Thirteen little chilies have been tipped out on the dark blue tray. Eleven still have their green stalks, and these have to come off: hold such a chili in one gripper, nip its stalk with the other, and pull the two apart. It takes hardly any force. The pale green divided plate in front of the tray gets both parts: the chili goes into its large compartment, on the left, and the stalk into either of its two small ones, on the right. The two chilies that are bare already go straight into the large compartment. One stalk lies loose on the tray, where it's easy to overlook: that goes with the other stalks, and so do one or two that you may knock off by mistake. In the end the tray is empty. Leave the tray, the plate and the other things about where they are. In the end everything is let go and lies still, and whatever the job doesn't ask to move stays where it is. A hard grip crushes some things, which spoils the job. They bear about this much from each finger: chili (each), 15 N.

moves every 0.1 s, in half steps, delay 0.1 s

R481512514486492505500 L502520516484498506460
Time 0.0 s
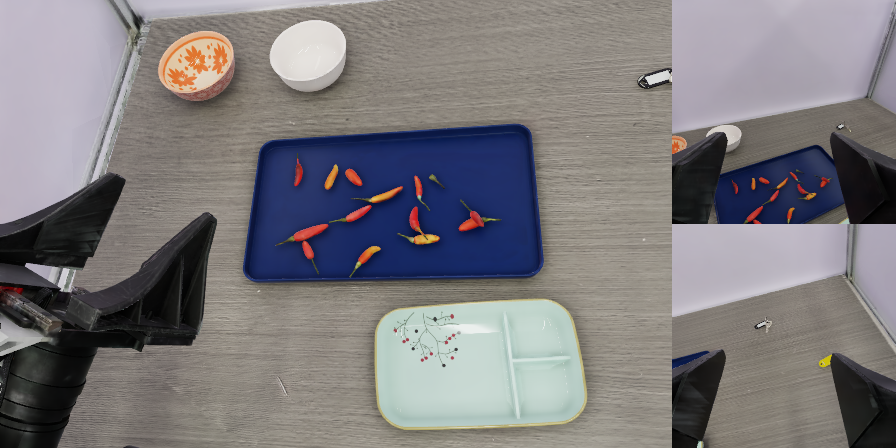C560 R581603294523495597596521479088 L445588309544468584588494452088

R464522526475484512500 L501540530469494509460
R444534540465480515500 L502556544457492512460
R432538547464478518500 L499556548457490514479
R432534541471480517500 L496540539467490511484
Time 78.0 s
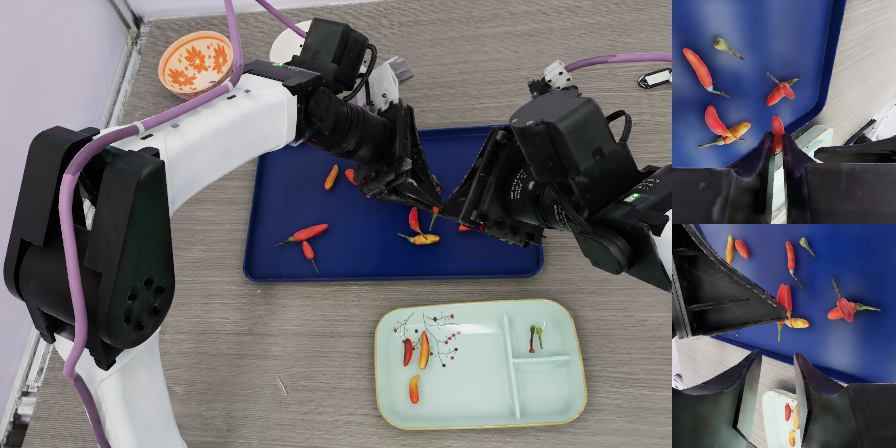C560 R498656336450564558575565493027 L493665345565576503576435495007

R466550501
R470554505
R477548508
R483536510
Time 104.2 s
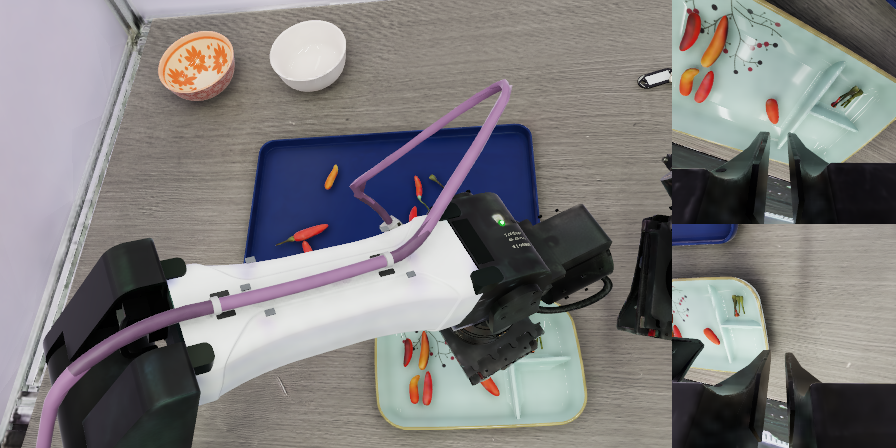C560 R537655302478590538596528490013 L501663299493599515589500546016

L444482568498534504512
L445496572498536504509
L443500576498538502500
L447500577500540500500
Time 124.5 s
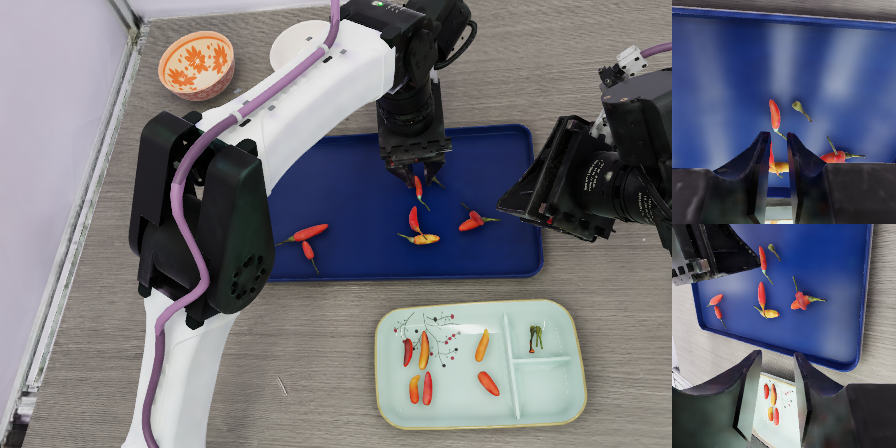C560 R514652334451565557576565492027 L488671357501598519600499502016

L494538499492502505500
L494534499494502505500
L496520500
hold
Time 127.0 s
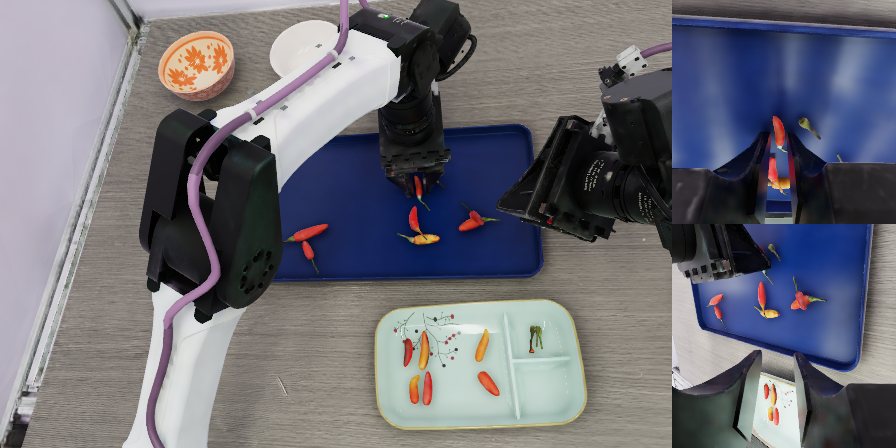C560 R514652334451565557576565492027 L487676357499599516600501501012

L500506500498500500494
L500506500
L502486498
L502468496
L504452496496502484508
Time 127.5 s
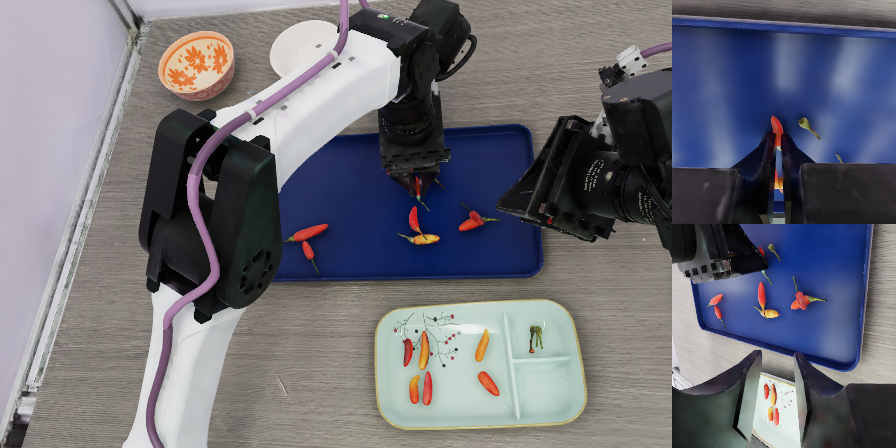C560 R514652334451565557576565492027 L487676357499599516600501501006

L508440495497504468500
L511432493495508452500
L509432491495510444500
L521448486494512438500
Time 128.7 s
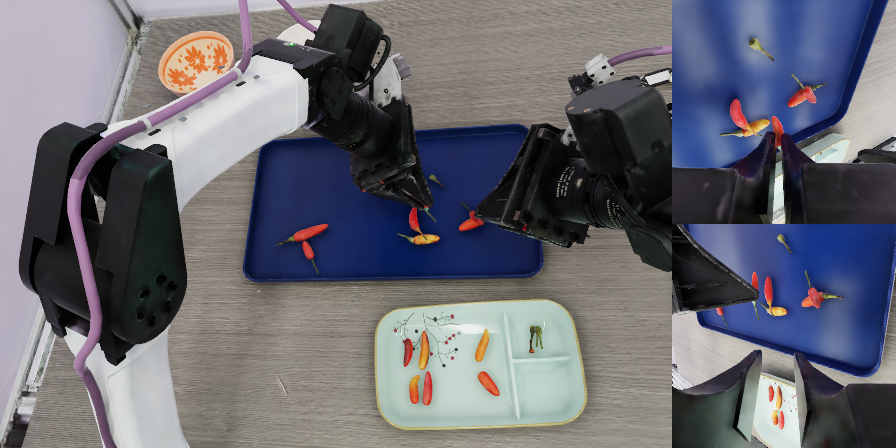C560 R506654334450566556577564493027 L490666346552585504585448497006

R465508515502506502500 L518484502504506476500
R469508515502506502500 L516484502504506478500
R471506513502506502500 L516484502502506478500
R471508513500506502500 L514484503502504480500
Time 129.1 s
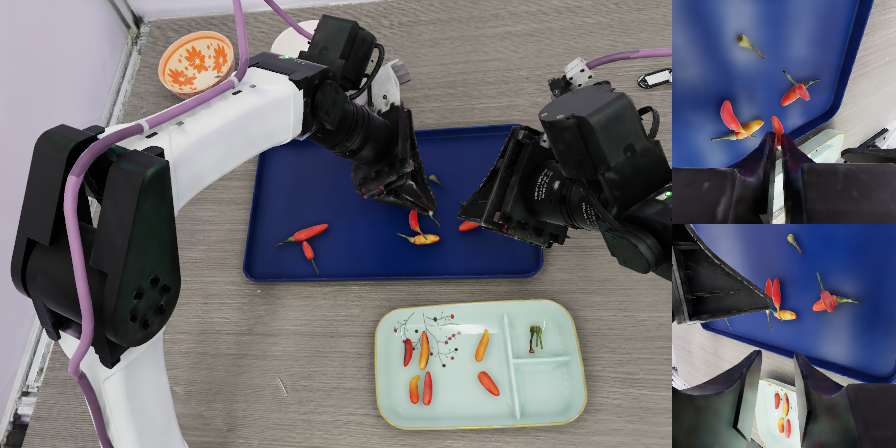C560 R503655334450566556577564493027 L492666345558582503582442497006

R471508511500506502500 L512486503502504480500
R475508510500506502500 L510486503502504484500
R481506510 L510484503503504486500
R487506509 L511482507503504488500
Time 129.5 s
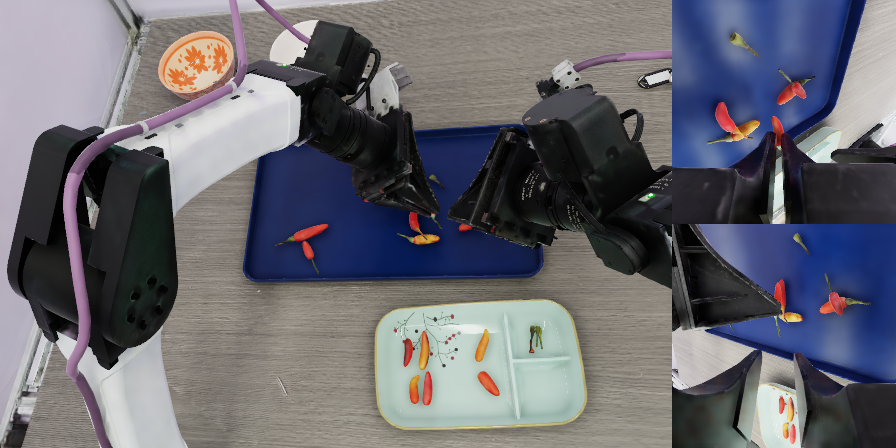C560 R501656335450566556577564493027 L492666344561579503579439496006

R489504511 L509484505503502488500
R489504509 L509484505503502490500
R489504509 L507486505503502490500
R491504507 L507486505503502492500
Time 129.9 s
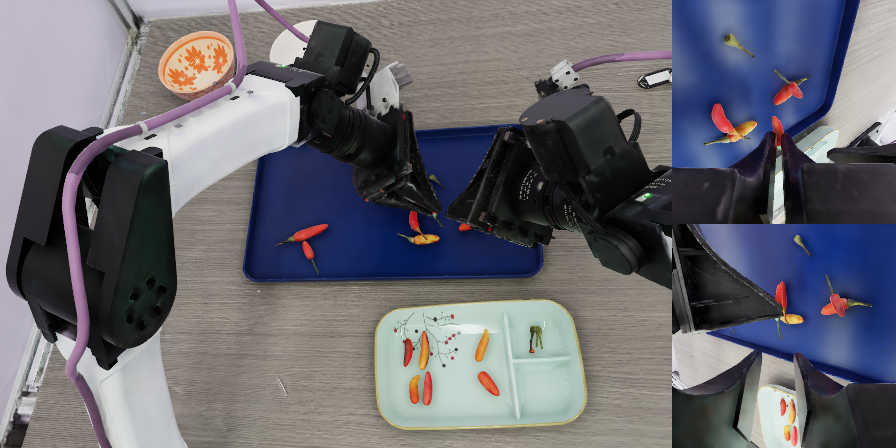C560 R500656336451566557576564492027 L493666344563578503578437496006

R492502503 L504490504501502494500
R496500502 L502496502
hold
hold
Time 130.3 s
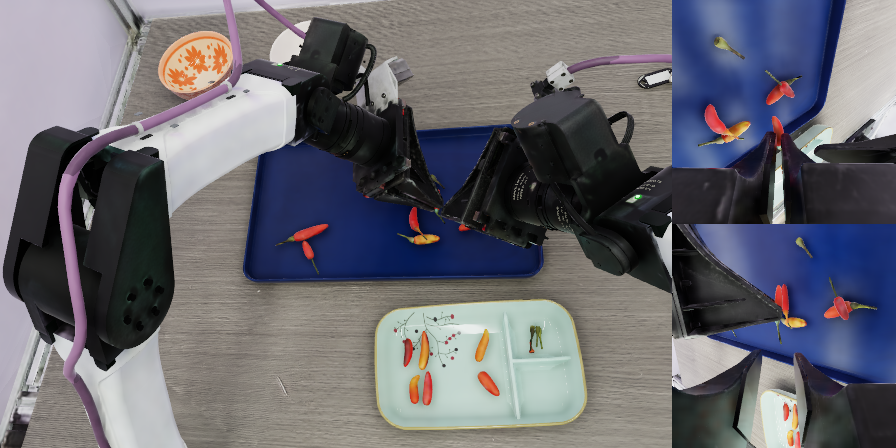C560 R499656336451565558576565491027 L493664345565576503576435495006

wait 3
R496510500
R488520501
R482526504
R480526504
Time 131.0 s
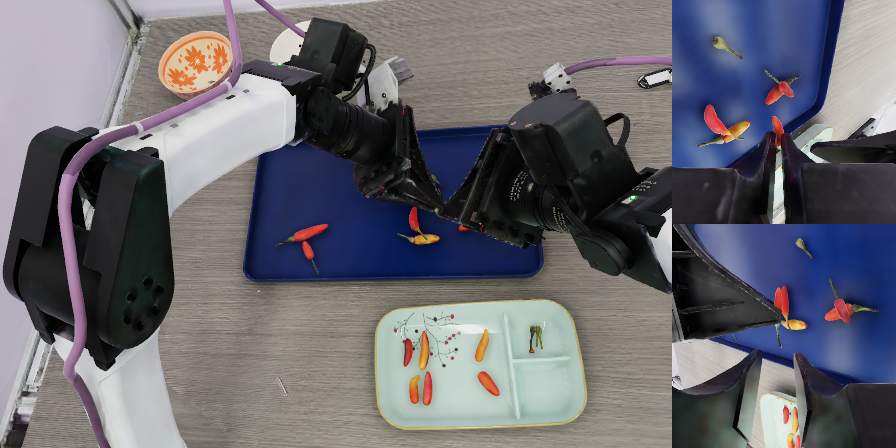C560 R498659336451566557576564491027 L493664345565576503576435494006

R483518508
R487506509
R489502509
R489504507
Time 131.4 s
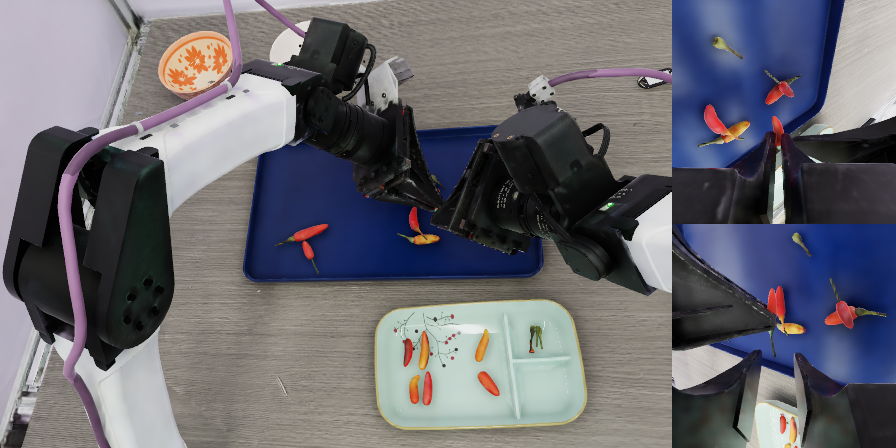C560 R496662337451566557577564491027 L493664345565576503576435494006

R488510505
R488514505
R488512505
R492504505
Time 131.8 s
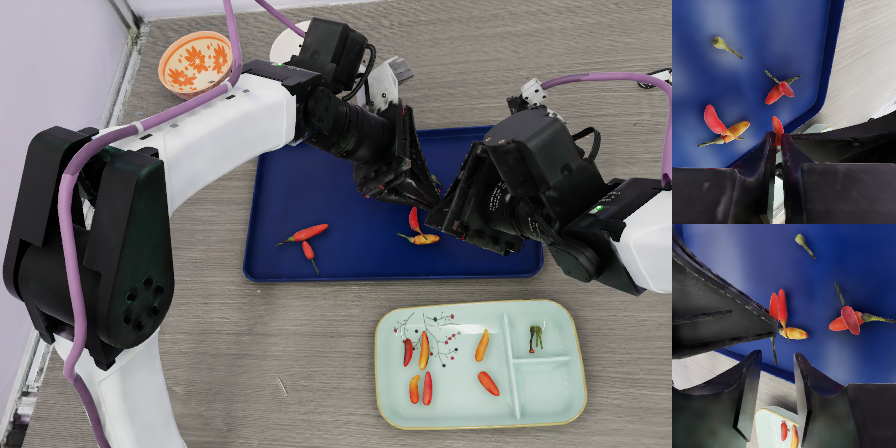C560 R494664337451566557576564491027 L493664345565576503576435494006

R496498504
R498496502
hold
hold
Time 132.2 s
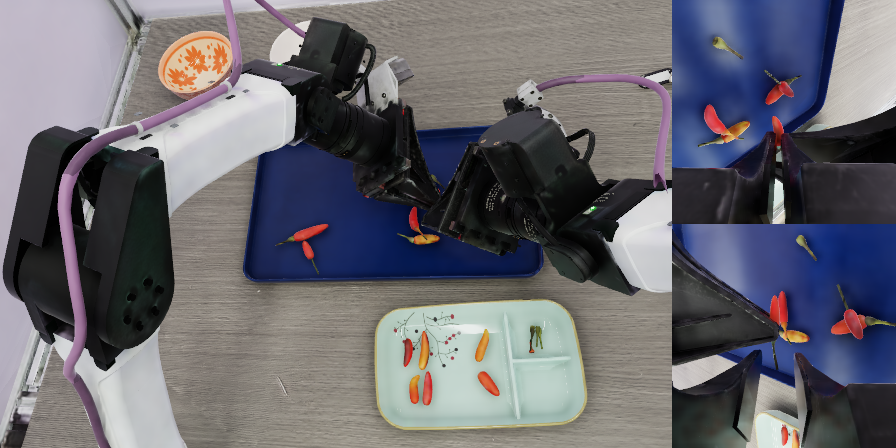C560 R493664338451566558576564492027 L493664345565576503576435494006

hold
hold
R500498500500500500472
R500498500500500500472
R500498500500500500483 L500500502
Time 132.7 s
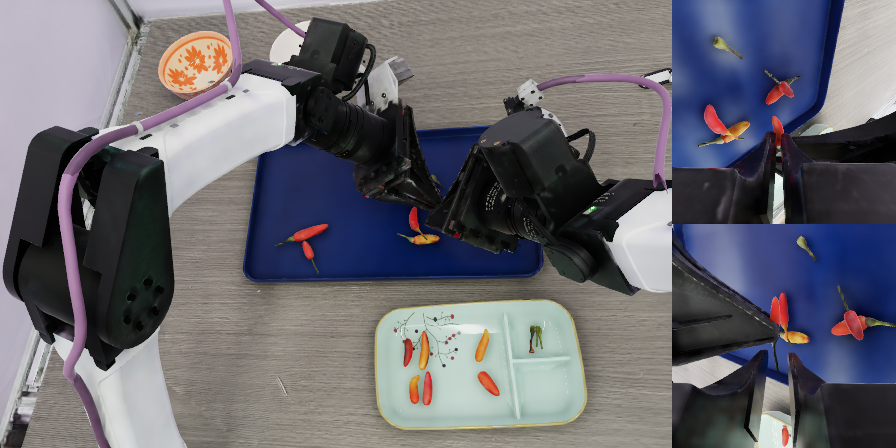C560 R493664338451565558576565492003 L493664345565576503576435494005

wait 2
L500500500
R503500494
R505500489
R508498483 L500502500
R510496477
R513488467 L498498502
R516482458 L498494502
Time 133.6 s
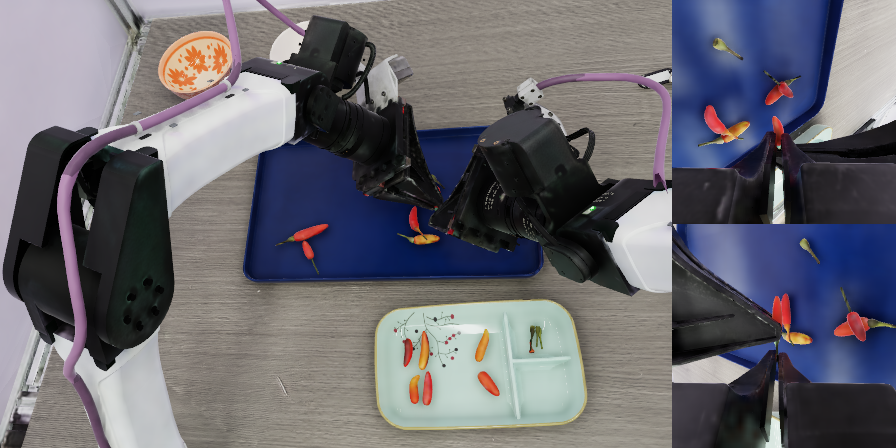C560 R493663338451565558576565492003 L493664345565576503576435495005

R535482448 L488486485
R551488443 L478484462
R566496439493498491497 L477488430501500510500
R570500439488496481497 L479486404504500518500
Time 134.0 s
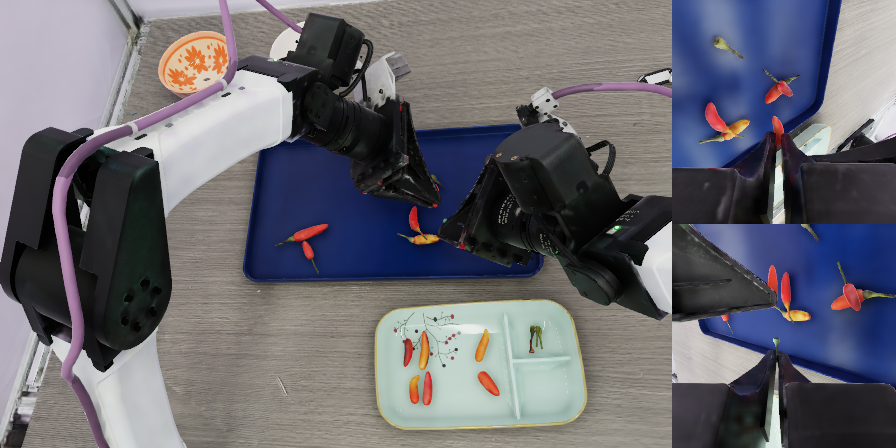C560 R497660330450564558576565493003 L491663343564577503577436495005

R565502443486494475497 L489486405506500522500
R570512437483492470497 L500494400507498525500
R575522428481492466497 L500506394503496530500
R576526430481492466497 L494516398501494532500
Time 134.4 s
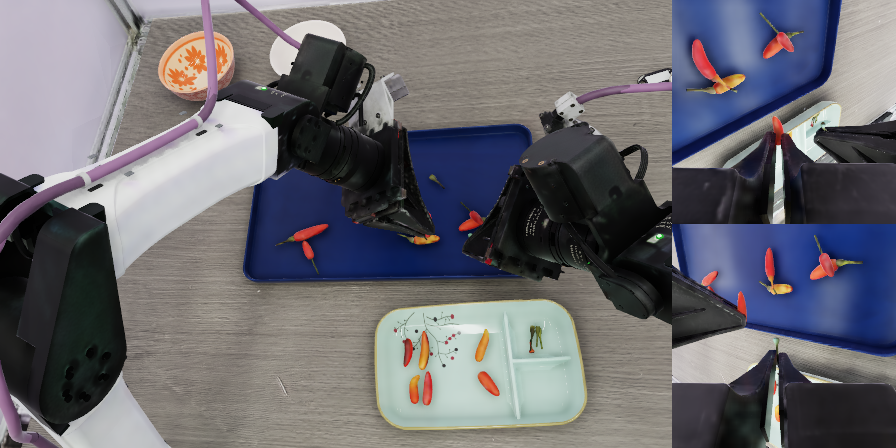C560 R503657324454571554581558492003 L491660330556582507583444490005

R577530426480492464497 L490518398501492532500
R579534422478492462497 L488518401503490534500
R577538422478492462497 L487522403503490532500
R567548425478492462497 L483532409503490532500
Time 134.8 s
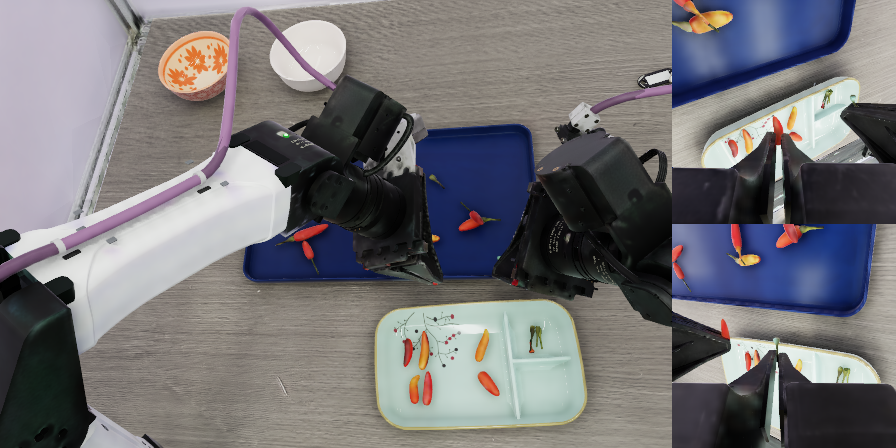C560 R511658317462579549588548491003 L492660316545589510589457488005

R555554430480492464497 L480540424503488530500
R546558433481492466497 L477548434501488530500
R540554438483494470497 L478544444501488526500
R538546452486496475497 L480534458502490520500
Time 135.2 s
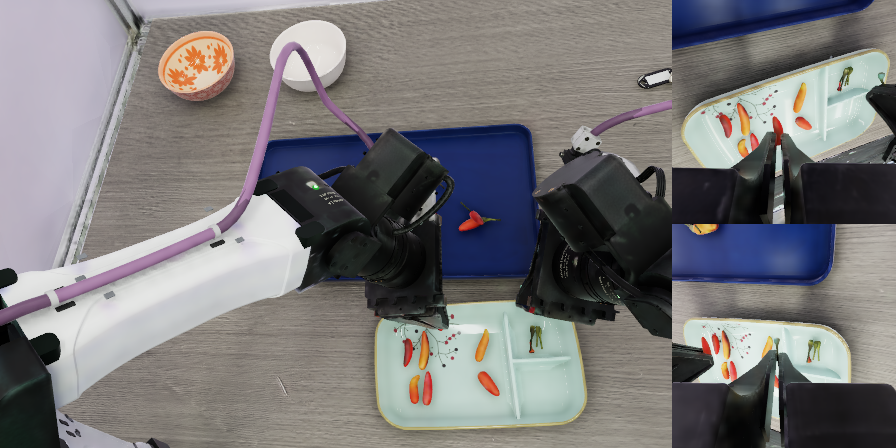C560 R514662310470585543592537491003 L492664307534593512594467488005

R535548462488496479497 L479534472499490514500
R531550471490498485497 L480534480499492510500
R528552475490498485497 L482534484499494508500
R524552478493498487497 L487536485501496506500
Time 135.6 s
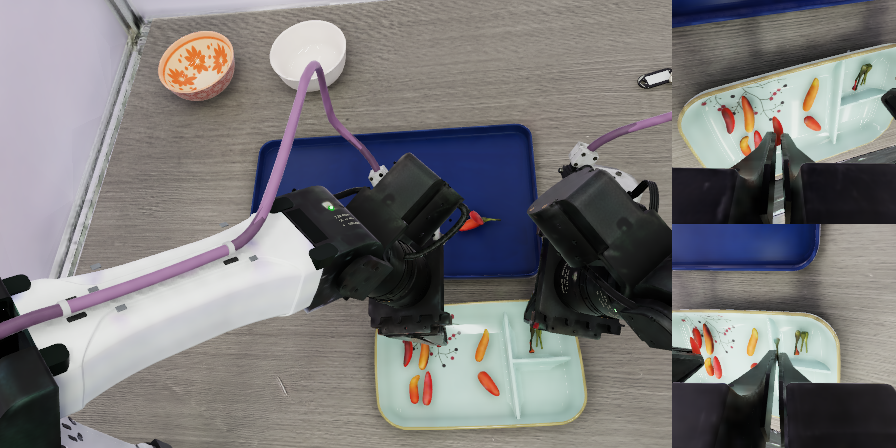C560 R517665307474588540594532490003 L491667305529595513595472491005

R517544486495498490497 L491536487
R515542487497498492497 L493538489
R515540488497498492497 L495538488
R515534488497498492497 L495534486
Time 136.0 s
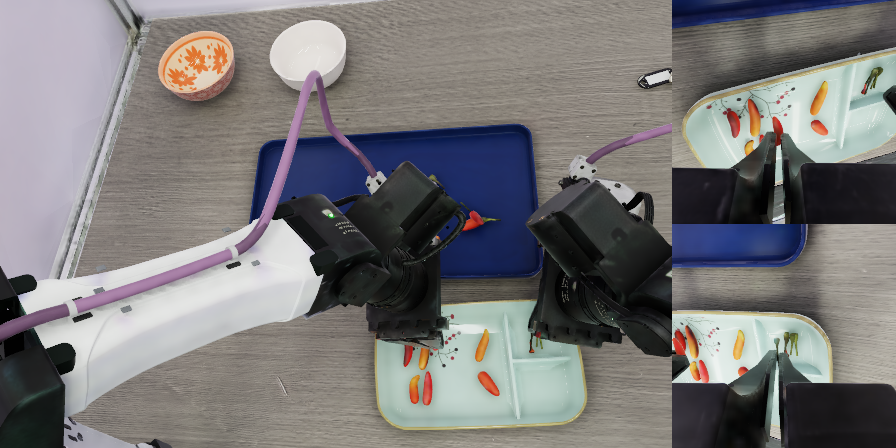C560 R517669307475588540594531490003 L490669305529595514596472491005

R515528488495498492497 L495530486
R515524487495498492497 L492526485
R515522487495498492497 L492524485
R515522487495498492497 L492524485
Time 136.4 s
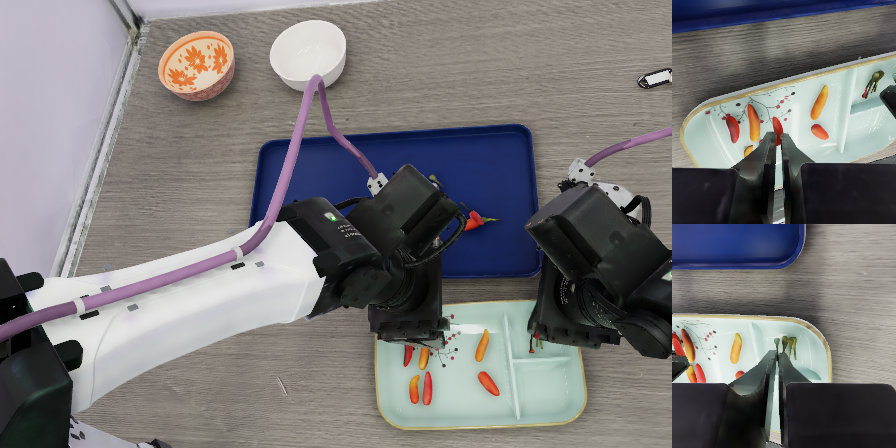C560 R517670307475588540594531490003 L490669305530594515595472491005

R515522487495498492497 L490526485496498504500
R515520487495498494497 L493522487
R511516491497498494497 L495514492
R508506495 L500504498
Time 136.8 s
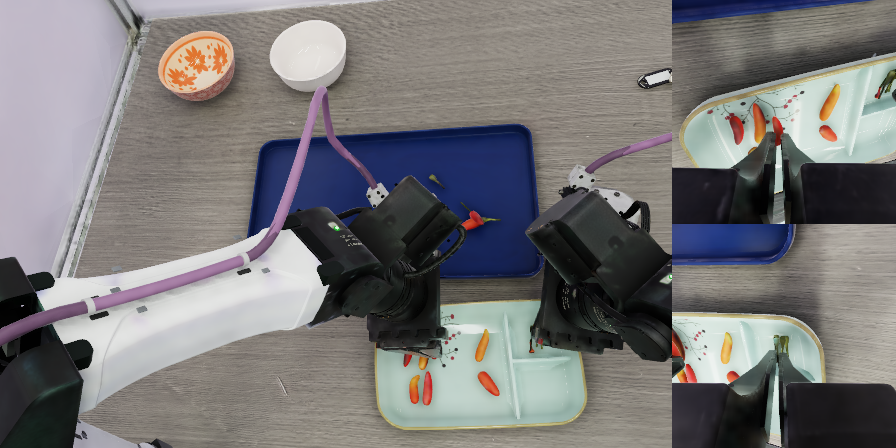C560 R518672306477589538595529490003 L489672303528595513596473492005

hold
hold
hold
hold
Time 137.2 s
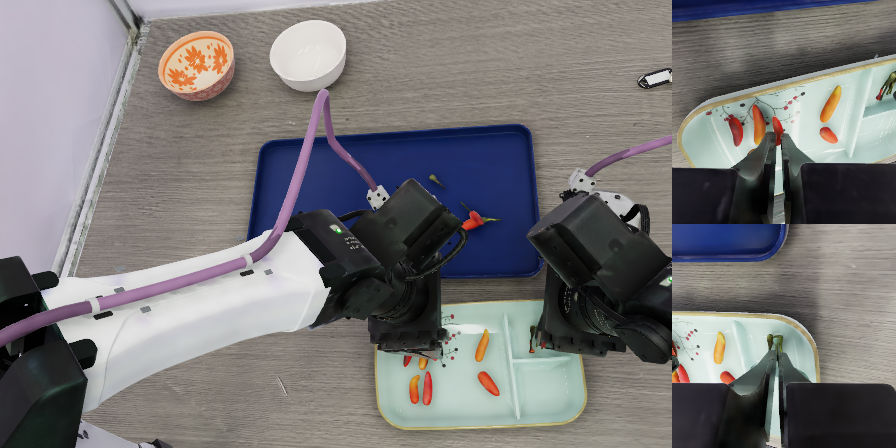C560 R519672306478590538596528491003 L490673303528595513596473492005

R500498500500500500514 L498498500500500500514
R500498500500500500510 L498498500500500500508
R500498500500500502508 L498498500500500500505
hold
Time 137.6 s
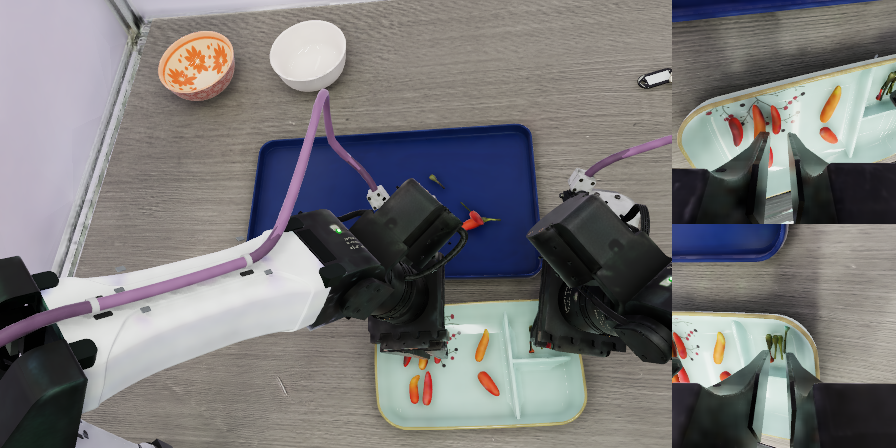C560 R519672306478590538596528491013 L490672303528595513596473492014

R498474502 L496474502
R496452504 L494450505
R482422524505502512500 L470430525499488506500
R466396547514506525500 L452410547499476512500
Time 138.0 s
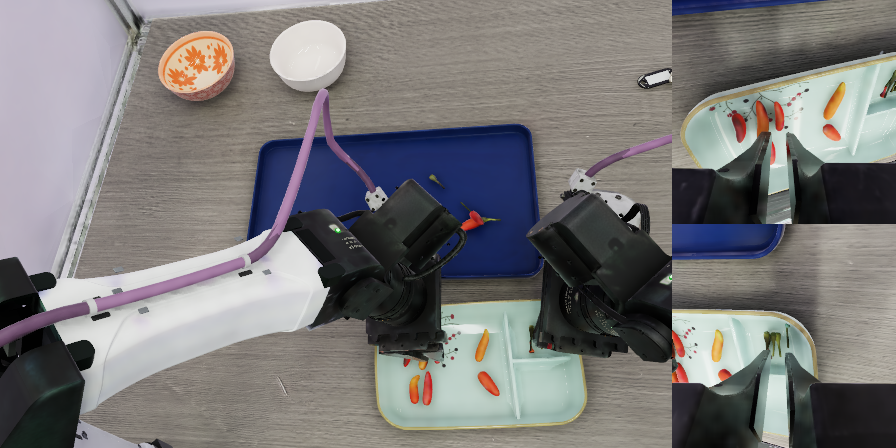C560 R519670306478590538596527490013 L488670302526596512597475493014

R456408565517506532500 L434426567501468514515
R452434569515508535500 L418454568498466518515
R449456571511508535500 L415482555496470520512
R439462578514506537515 L417488554494472519500
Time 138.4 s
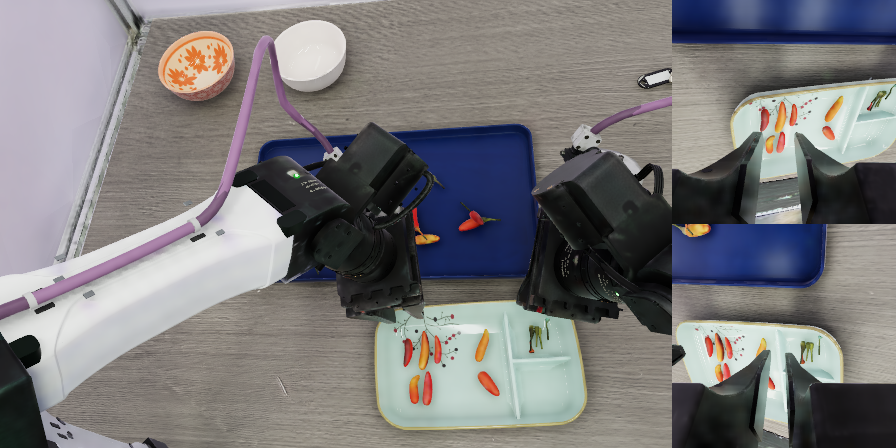C560 R515661313470584545592537491013 L481663312520597517598479506028

R432462585514506539515 L423488560496474518500
R432458587516506539511 L426492563496474517500
R429460591518508540500 L424496564496476518500
R429464591520508540500 L424498562496478518500
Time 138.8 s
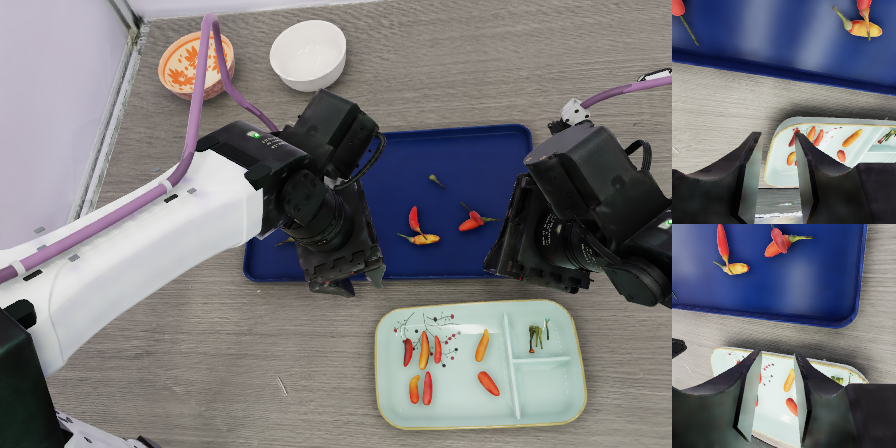C560 R507660324461577550586549490027 L468663322509598517596487525029

R432470589520508540500 L427496557496480518500
R447468572515506535500 L444494544497486514500
R459462554513504527500 L453500535497488512500
R470456539510502521500 L461504528497490510500
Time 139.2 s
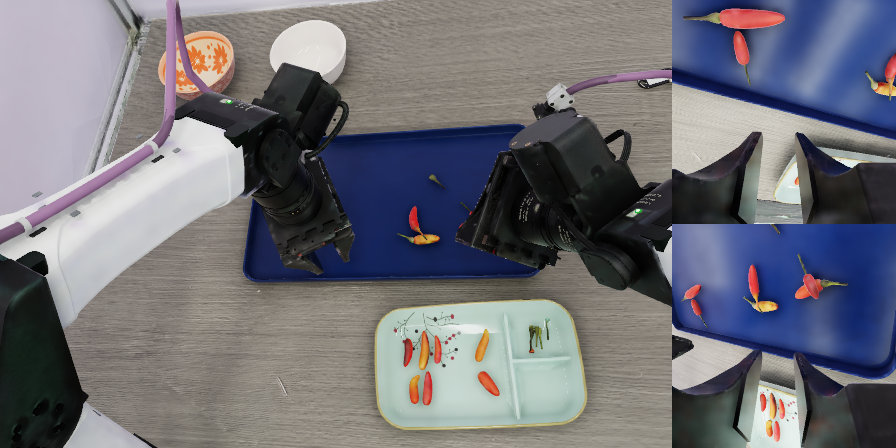C560 R502661332456571555581558490027 L460664329501599516594494535029

R475458529510500519500 L463508528497490510500
R480468522508500515500 L466508527499490510500
R484474518505500514500 L472504527499492508500
R486476517503500512500 L478500526501494506500
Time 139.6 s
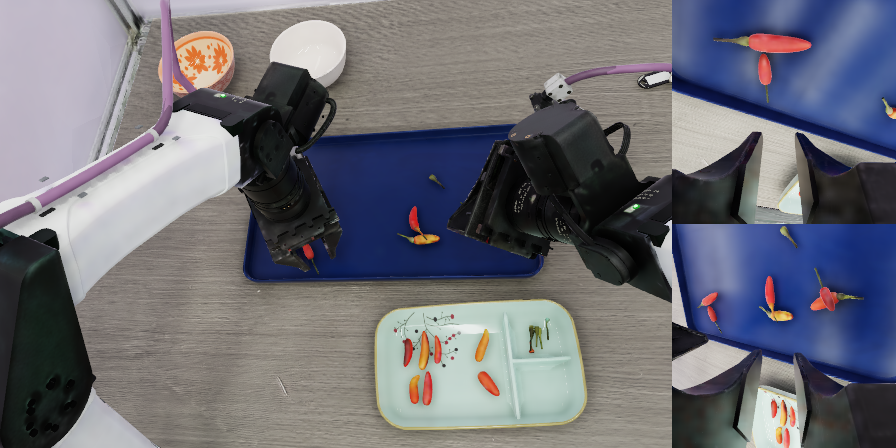C560 R500659334454568557579561492027 L455667331496599514592498539029

R487478515503500510500 L479498528503494506500
R489484513503500508500 L478498526503494506500
R493492507 L480500526503494506500
L483500528502494504500
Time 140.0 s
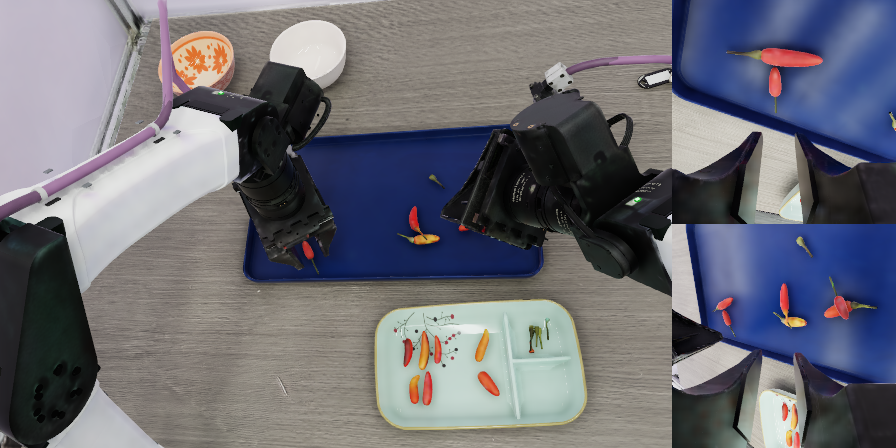C560 R499656336451565558576565493027 L453668332494599513591500541029

L486496525502494502500
L490492525
L494490523
L496490520
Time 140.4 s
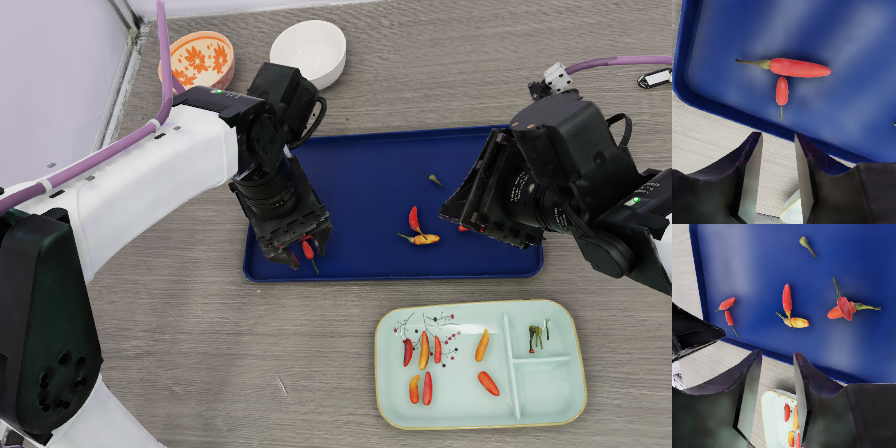C560 R499656336450565558576565492027 L452669333493599512590501543029

L496490520
L496490520
L496492517
L495496507
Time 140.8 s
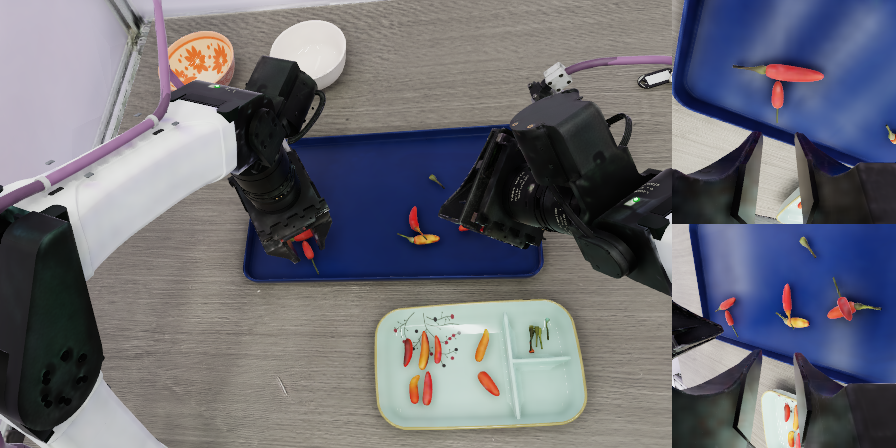C560 R499656336450565558576565492027 L452668335493599514590500543029

L496500498
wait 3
L494512505498504502500
L491522511498506502500
L490530517500508502500
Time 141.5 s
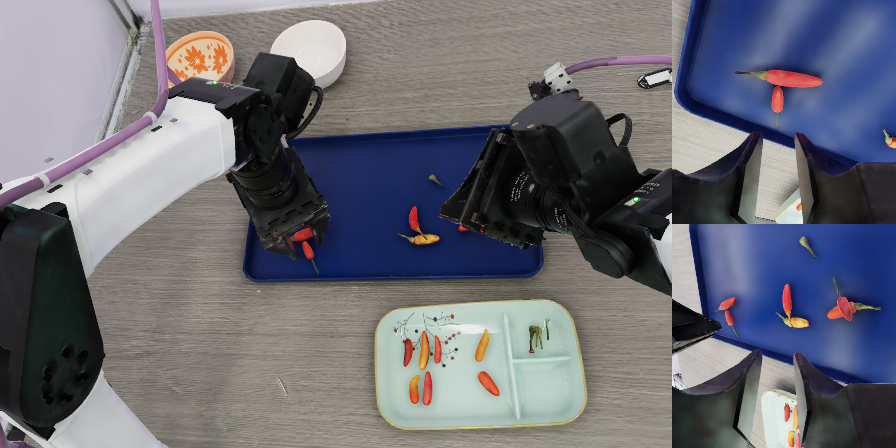C560 R499656336450565558576565492027 L451669336492599513590502543029

L492526519502508500500
L498522518506508497500
L501520512506506497500
L503524506504504498500
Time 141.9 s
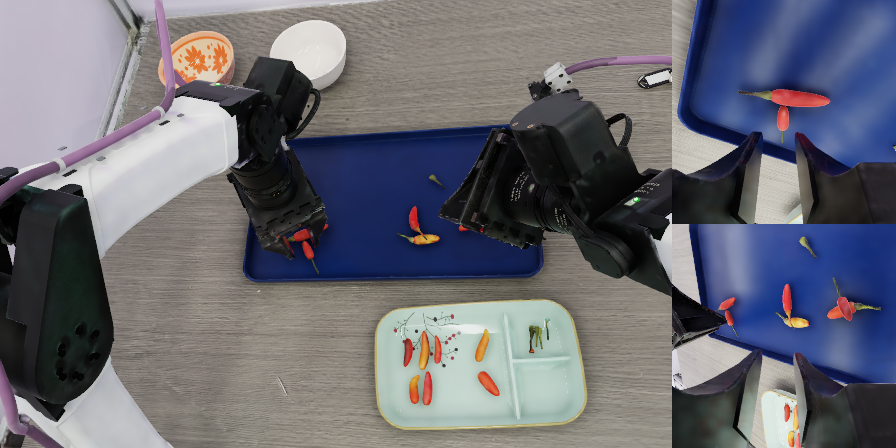C560 R499656336450565558576565492027 L450672338492599513591502542029

L502528500
L501532494
L499534490
L499528490
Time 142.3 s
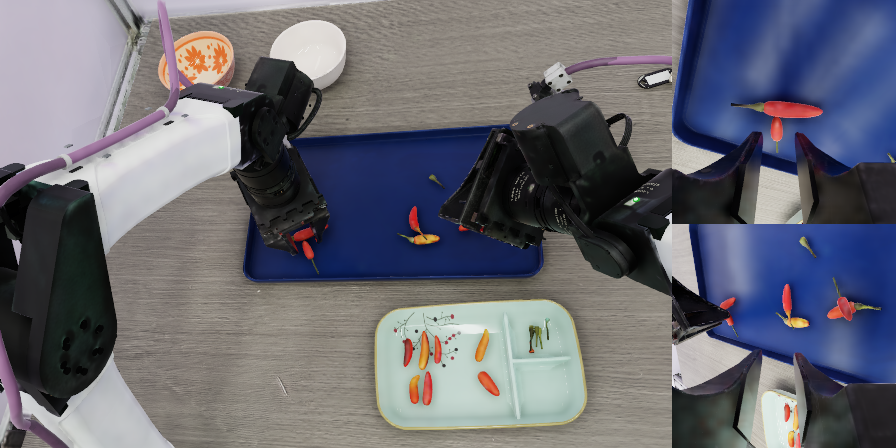C560 R499656336450565558576565492027 L450674339492599515591501541029

L499522490
L499516492
L499514490
L499514488
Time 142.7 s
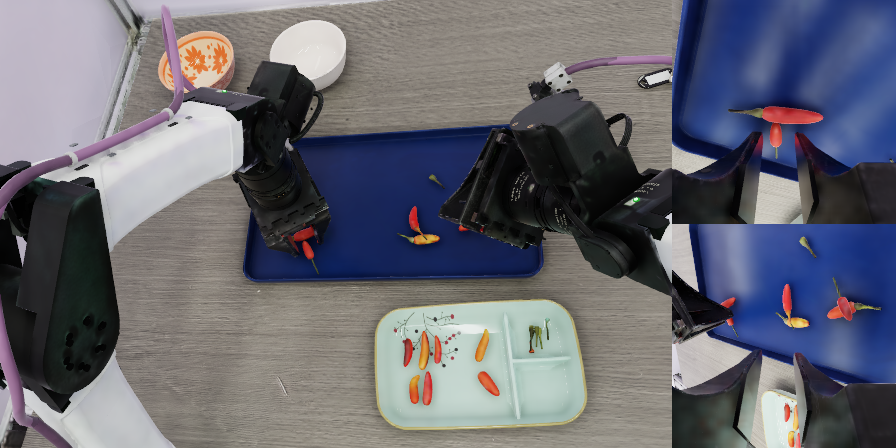C560 R499656336450565558576565492027 L450675339493599515591501541029

L499514488
L499512490
L501506494
hold
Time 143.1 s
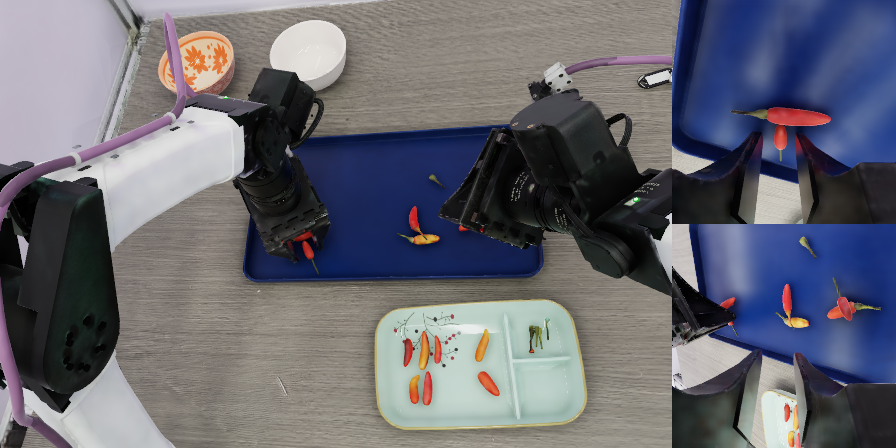C560 R499656336450565558576565492027 L450676338492599514591501541029

hold
hold
L502500500500500500478
L502500500500500500478
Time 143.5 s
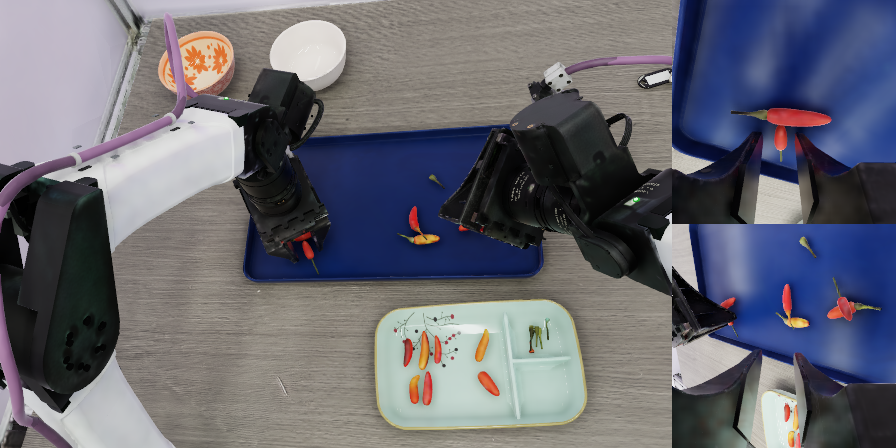C560 R499656336450565558576565493027 L450676338493599514591501540023

L502500498500500500485
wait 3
L502476496
L506454497
L520428500499510486500
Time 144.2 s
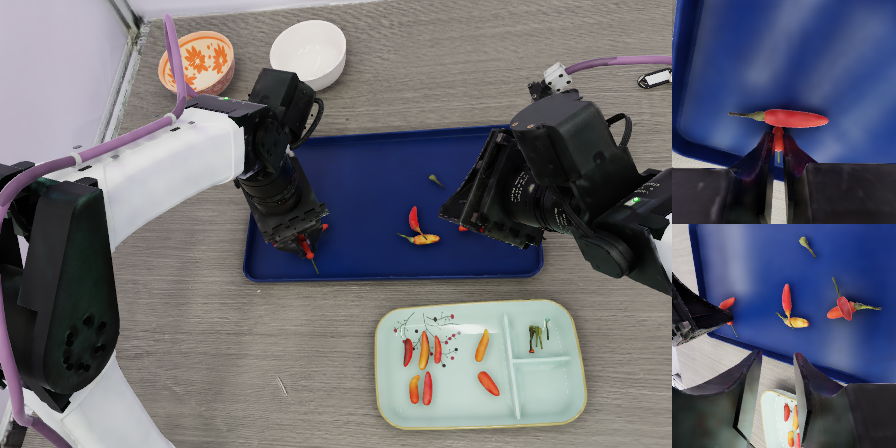C560 R499656336450565558576565493027 L450676338493599514591501540008

L535404509503520472500
L566408520508528457500
L589422524509532451500
L570448517506524461500
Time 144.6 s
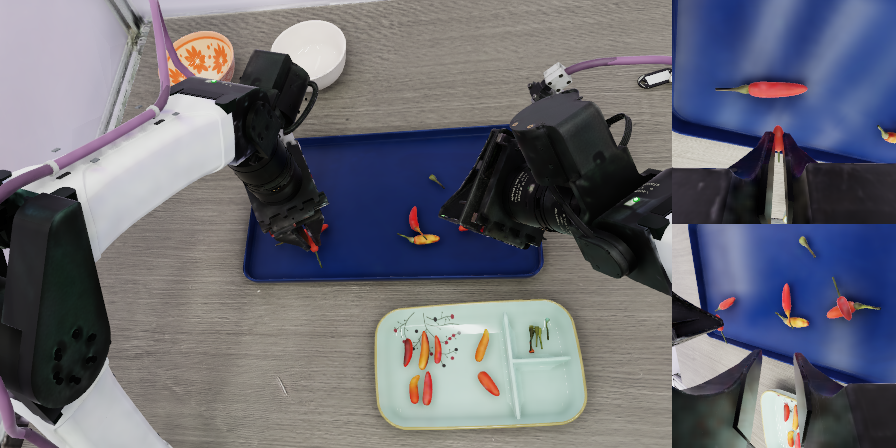C560 R499656336450565558576565492027 L456668339507599514594489532008

L580464518504526461500
L593470523506528457500
L581472528508524463500
L595474531510528457500
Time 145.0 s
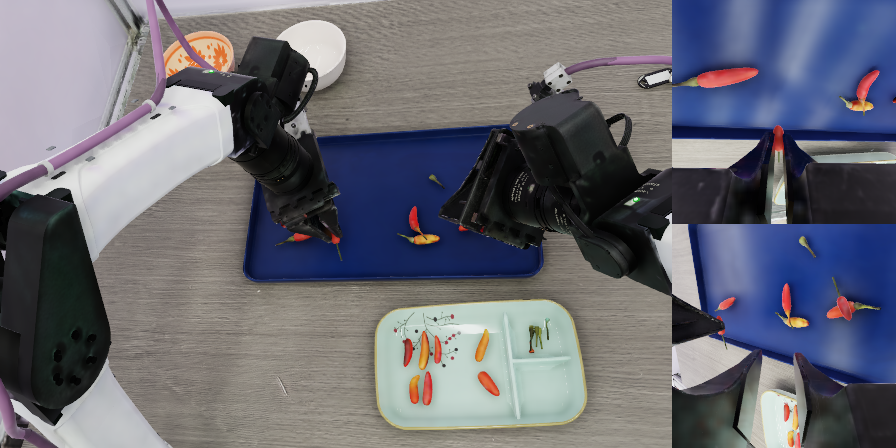C560 R499656336450565558576565492027 L464666339523597511594475523008

L604474532511530453500
L589472531512526461500
L594472533512526459500
L589470531512526461500
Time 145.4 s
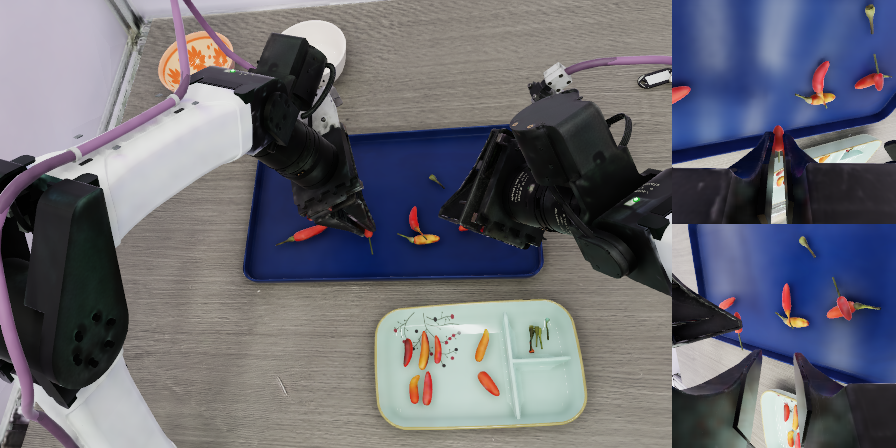C560 R499656336450565558576565493027 L473667340536593509592463515008

L590470533512524459500
L573472529511520467500
L565472524511518469500
L561470524511516471500
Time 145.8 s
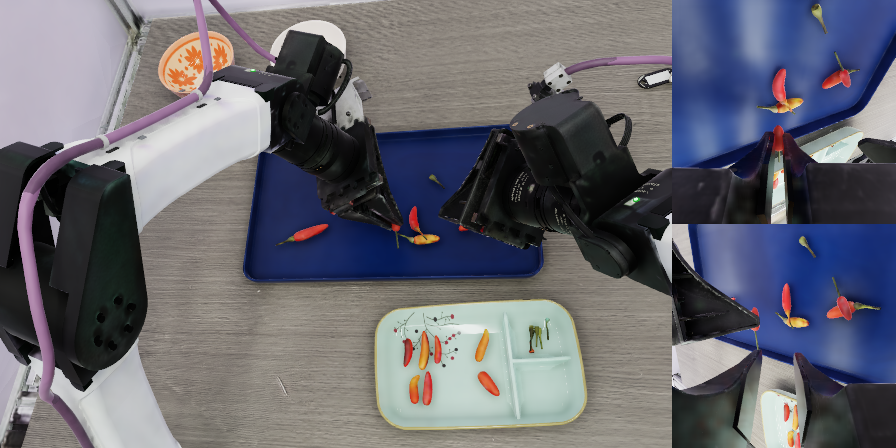C560 R499656336450565558576565492027 L481667341549587506587451507008

L561470526511516473500
L559472524512516475500
L552472523510516475500
L548472521510514477500
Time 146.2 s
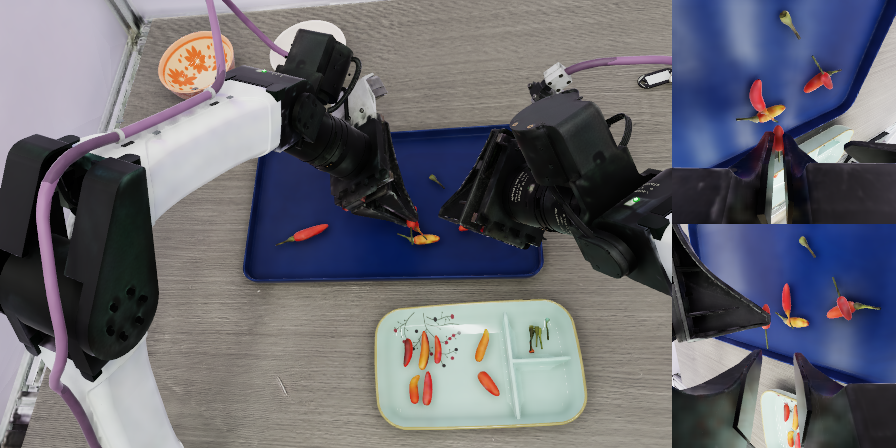C560 R499656336450565558576565492027 L486667342555583504583444503008

L546472522510514477500
L548472521510512477500
L544472520510512479500
L538472520510510483500
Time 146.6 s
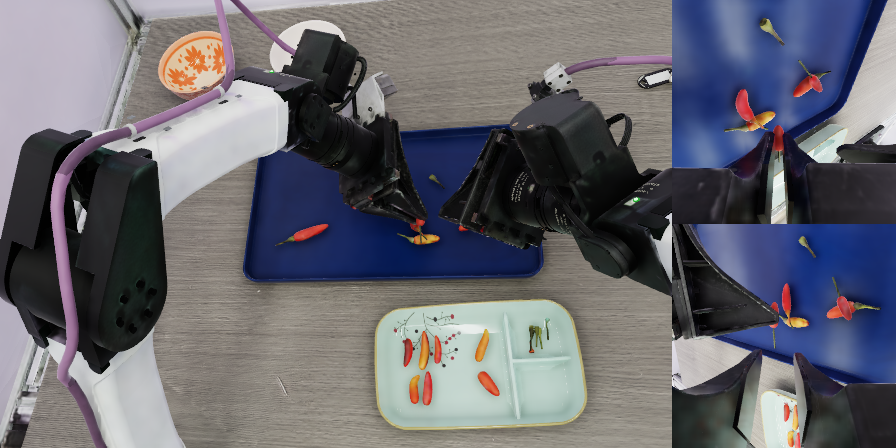C560 R499656336450565558576565493027 L488668343559581502581441501008

L532470519511508485500
L530470519511508487500
L528470517511508487500
L528470517509508487500
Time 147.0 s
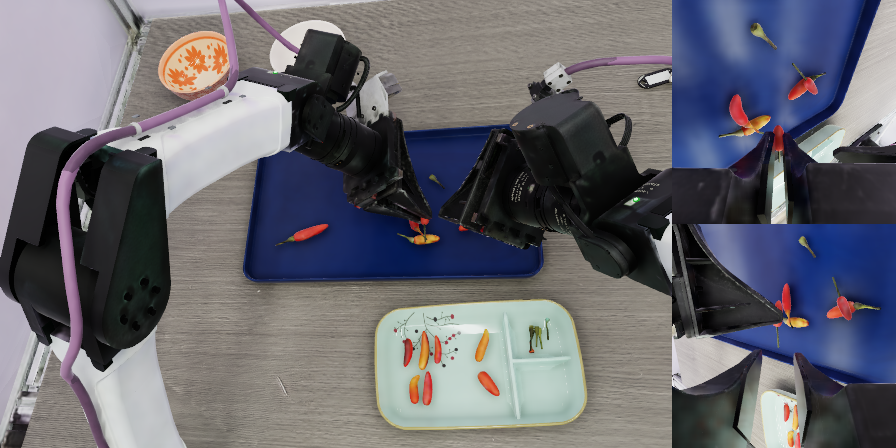C560 R499656336450565558576565492027 L490668343561580502580439499008

L524474516509506489500
L515484511505504491500
L506496501
hold
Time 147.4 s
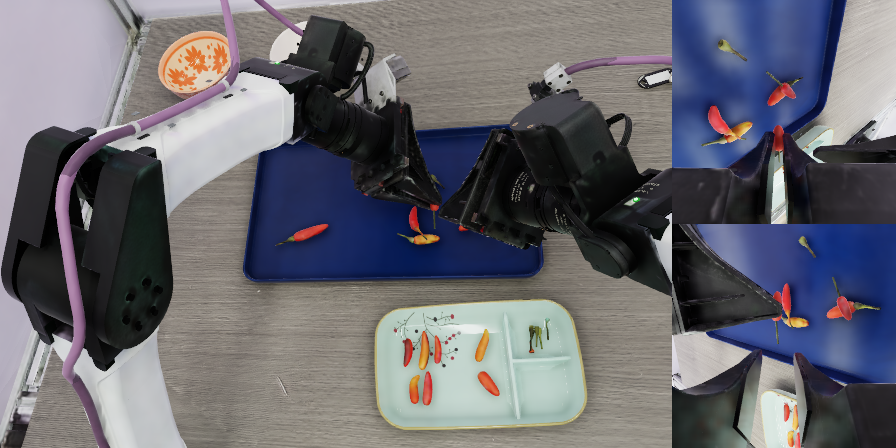C560 R499656336450565558576565493027 L493664346565576504576435494008

hold
L498504498
L498504498
L498504498
L498504498
L498504498
L498504498
L498504498
L498504498
L498504498
L498504498
L498504498
L498504498
L498504498
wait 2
R490510501
R480520504
R480520504
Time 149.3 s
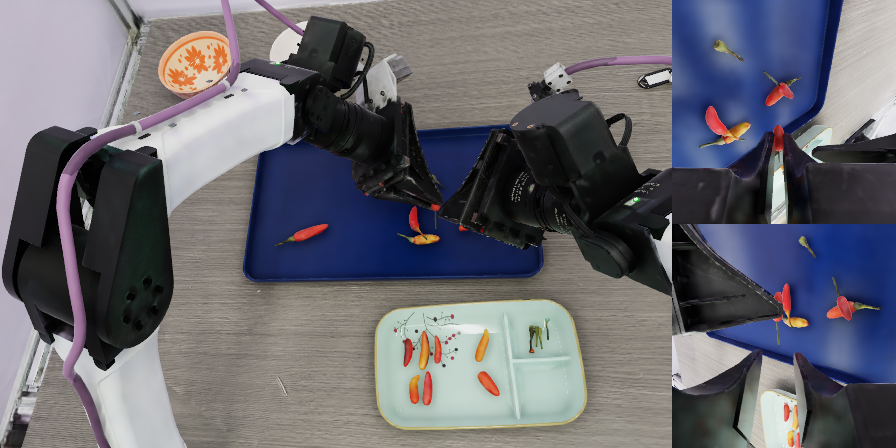C560 R499657336451565558576564492027 L493664345565576504576435494008

R477522508
R473512513
R470506517507502505500
R473500517507504505500
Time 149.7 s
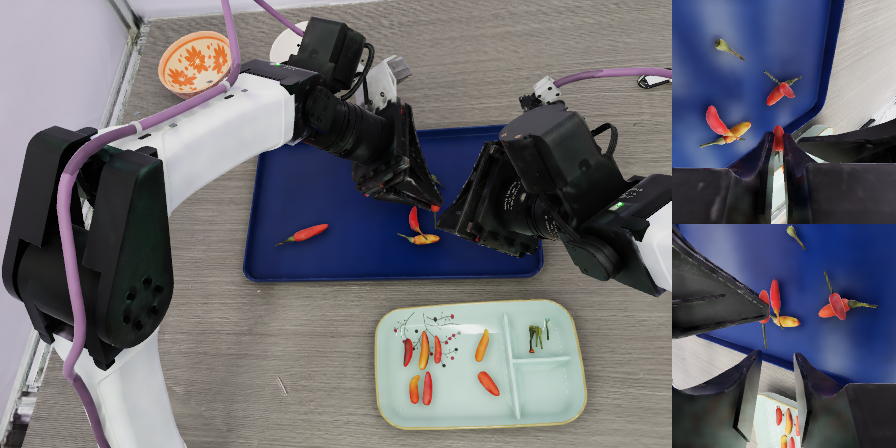C560 R497663335451568555577563491027 L493664345565576503576435494008

R476496518507504505500
R474492521507504505500
R472494523507504505500
R472498521507504505500
